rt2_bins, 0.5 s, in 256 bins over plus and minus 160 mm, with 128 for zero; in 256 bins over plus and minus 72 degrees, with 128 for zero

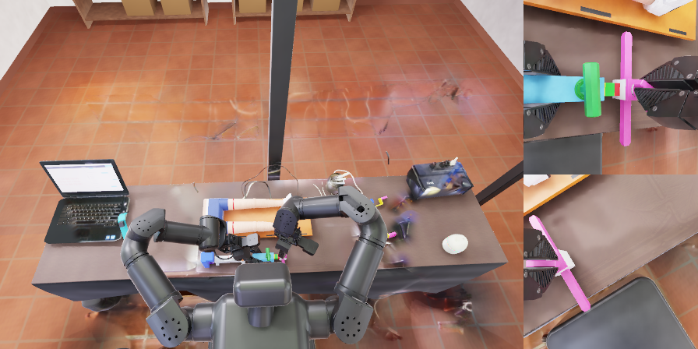R 295 -113 83, 0 0 -100, -86 51 0, 8. L 295 -3 23, 0 -50 -87, -100 -1 1, 30. Camera -82 -1 1339, 53 -2 -84, -4 -100 0

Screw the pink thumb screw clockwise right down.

0 128 128 127 128 128 72 255 128 128 128 128 128 128 211
